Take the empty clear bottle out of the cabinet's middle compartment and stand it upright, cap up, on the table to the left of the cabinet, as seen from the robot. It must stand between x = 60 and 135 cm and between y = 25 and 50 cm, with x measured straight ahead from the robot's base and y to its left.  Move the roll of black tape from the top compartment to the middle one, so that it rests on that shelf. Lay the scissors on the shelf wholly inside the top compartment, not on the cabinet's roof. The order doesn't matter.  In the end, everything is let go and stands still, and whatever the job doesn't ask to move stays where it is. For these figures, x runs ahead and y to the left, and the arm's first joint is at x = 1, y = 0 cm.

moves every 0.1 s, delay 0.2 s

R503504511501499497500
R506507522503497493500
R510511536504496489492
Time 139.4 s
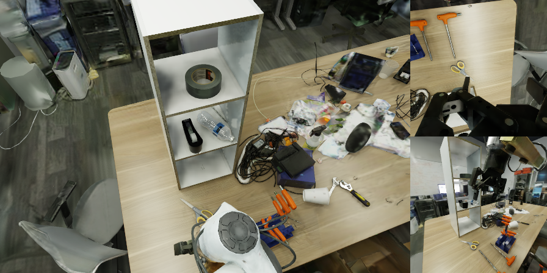C556 R488697286478597512404481482088e571627181

R511513547505495486492
R510514553506494485495
R505510544504494488500
R505510544505494488495
R506509547506493487495
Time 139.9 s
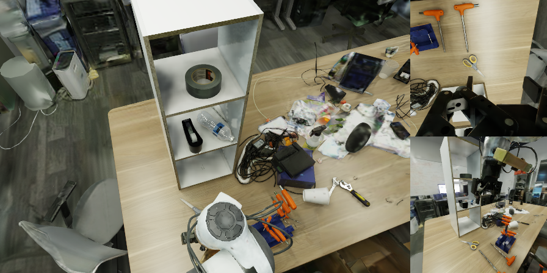C556 R493702296491598516403494478080e567624187

R509509551507493485500
R509511553507492484495
R509512554507492484495
R507512552507492485500
R507511552508492485500
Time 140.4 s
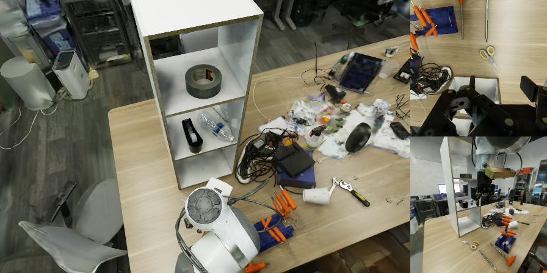C556 R498707311507597523405513471071e559621198

R507511553509493485500
R506509548509494486500
R506510548509494486492
R507510549510493486492
R505509544509494488495
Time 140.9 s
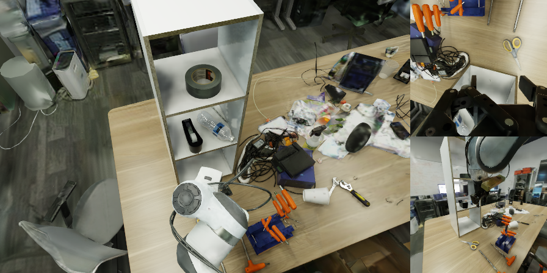C556 R502712326522592533413533465070e554619209

R505510545510493487500
R506510547511492486500
R503508540510494489500
R504509542511493489493
R506509545512491487493
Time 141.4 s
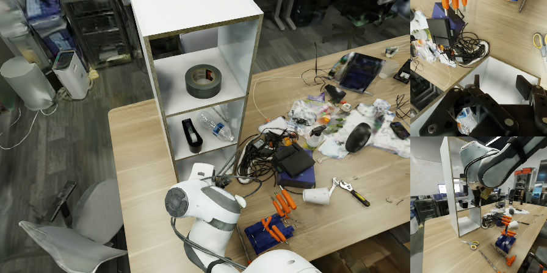C556 R508716342536581547426556462062e551620222

R503506536510493490493
R503509537511492490500
R504508540513491488500
R507509543515489486494
R509511544516488485494
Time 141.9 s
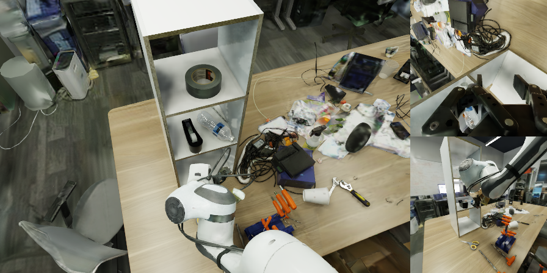C556 R512720354543567561441572463054e549622232

R510511544516489484493
R512510544517489484500
R511509543518489484500
R510509543518488484500
R509508542517489484495
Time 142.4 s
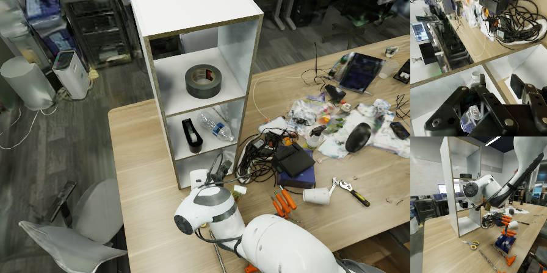C556 R516724367544546577461587470046e549625242

R507508538516490486495
R504505532513492489500
R501504527512493491500
R499501524511494492500
R499499521510494493500
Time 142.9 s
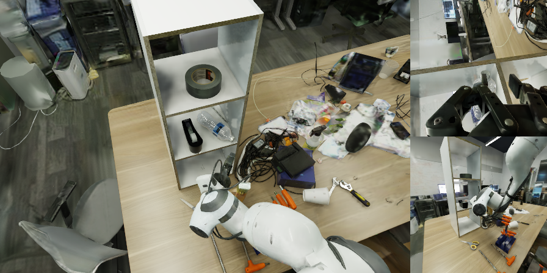C556 R522729381538520590485598484040e548631254

R499499518508495495500
R499499516507496496500
R499498513506497497500
R498498513506497497500
R498498513507497496500
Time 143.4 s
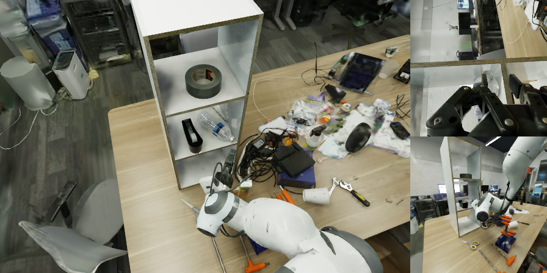C556 R523730386534510594494599491040e548634259

R499499513507497497500
R498499511505497498500
R497499508504498499500
R497497506503499500500
R497495505503499500500
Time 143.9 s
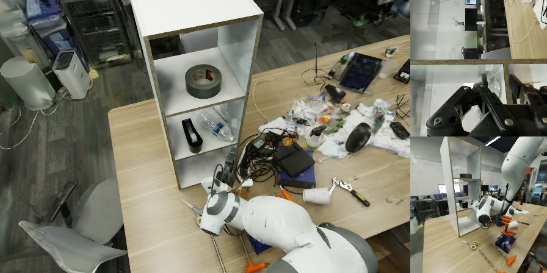C556 R524731389531504595499600496040e547636262

R497495505503499500500
R497495505503499500500
R498497504
R498499503
hold
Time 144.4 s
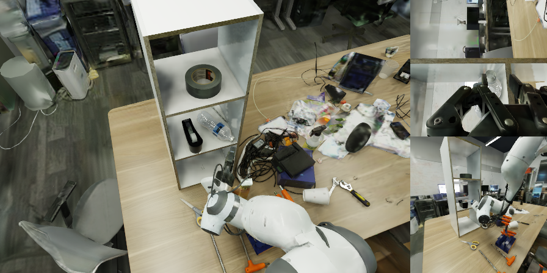C556 R524730389530503595499600497040e547637263

hold
hold
hold
hold
hold
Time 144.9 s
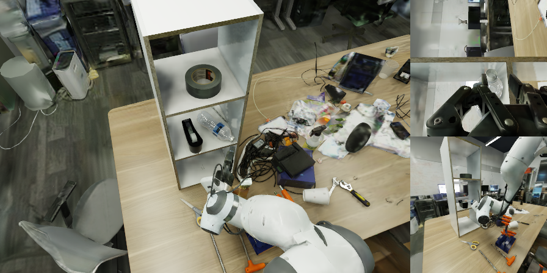C556 R523730390530502595499600499041e547637263

R499499505
R498498511
R497498521
R497499529
R499502531
R501505531497499499500
R503506529496499499500
R504506527496499499500
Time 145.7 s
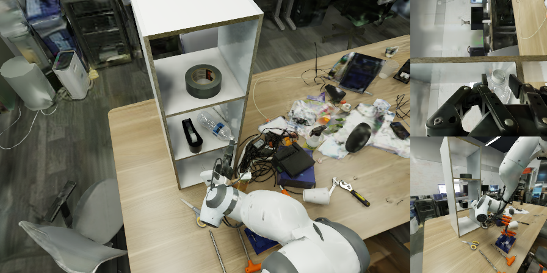C556 R523728397530499595498600502041e547640266

R503505522496499498500
R503505517496499498500
R501505511496499498500
R501505507496499499500
R500504505496499499460
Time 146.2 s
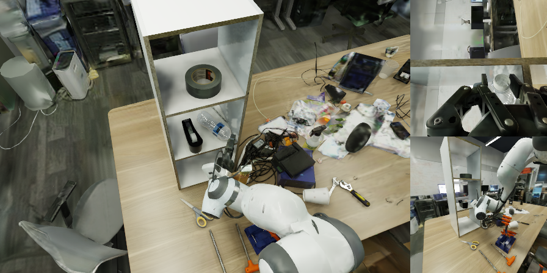C556 R525728404530499595498600502041e547643270

R500504504496499499460
R501503503496499499463
R501503503496499499474
R501502502497499499475
R500502501498500499475
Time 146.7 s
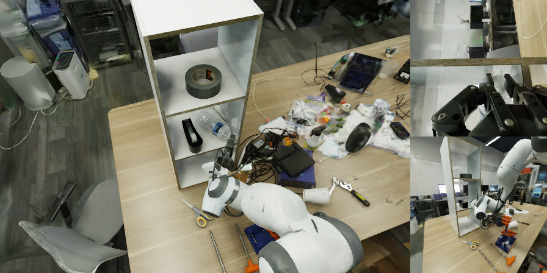C556 R525729406530500595498600501025e547644270

R500502499498500499475
R499502498
R499502498
R499502498
R499502498
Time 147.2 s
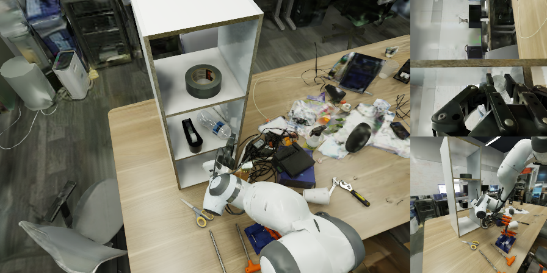C556 R525729407529501596499600499025e548644271

R499497496
R499491495
R501479487
R504467479
R508460471
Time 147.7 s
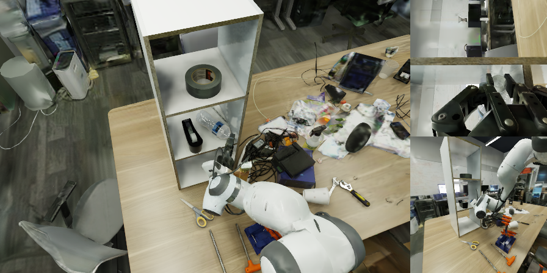C556 R524728406529502596499600498025e548643270

R511454465
R512460467
R512467471
R511478479
R510486485
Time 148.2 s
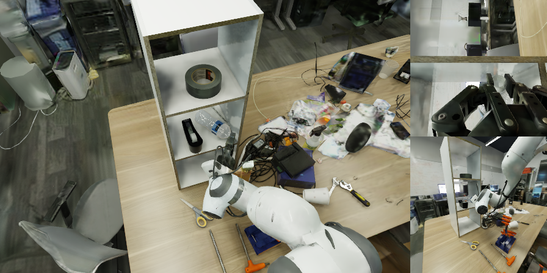C556 R524719401528503596500600497025e549636263

R509490490
R508492492502502501490
R507491493502502502490
R507491494502502502490
R506490495502502502490
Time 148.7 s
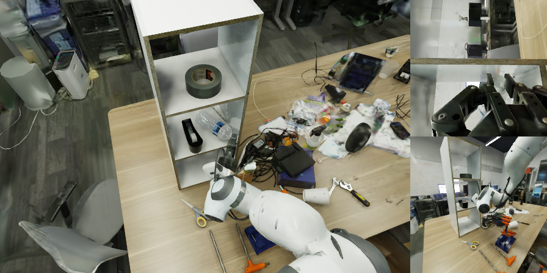C556 R525716397528503596500600497025e549633258

R505492495
R503495497
R502498498
hold
hold
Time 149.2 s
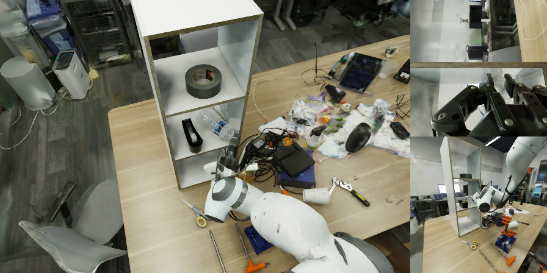C556 R526714396529503596499600497025e550632256

hold
hold
R499501502
R499501502
R498502502
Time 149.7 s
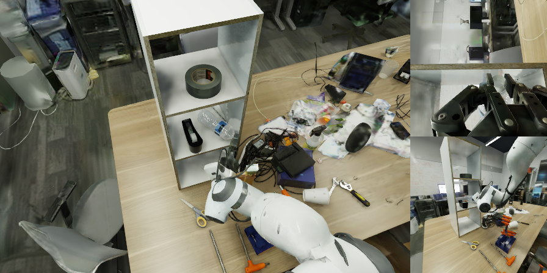C556 R527713395529502596499600498025e550631255

R498502502
R498502502
R501496491500500499490
R504490481
R508482469500500497490
R511474459501500497490
R513468451501499496490
R511472457501499497490
R510473454500499496490
R508474453499499496490
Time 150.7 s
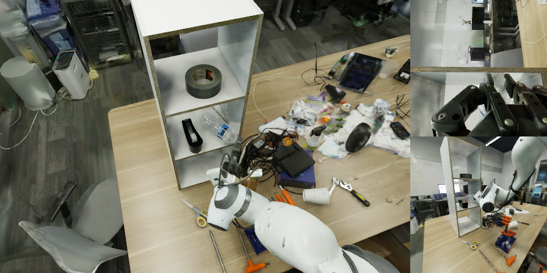C556 R529710389529501596501600499025e551628249

R506476453499498495490
R502477450498497493490
R499478447497496491490
R498483456497497492490
R492486457496496490490
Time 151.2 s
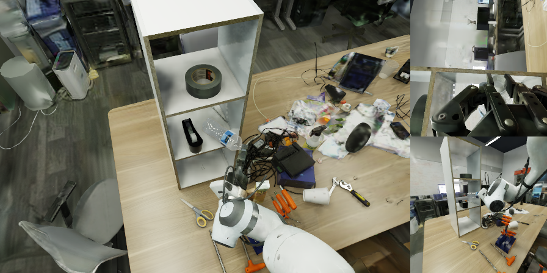C556 R531701373528498596506600501025e552622233

R487489457495495488490
R478495457494493485490
R471499458494492483490
R465504463494491482490
R461509468493490481490
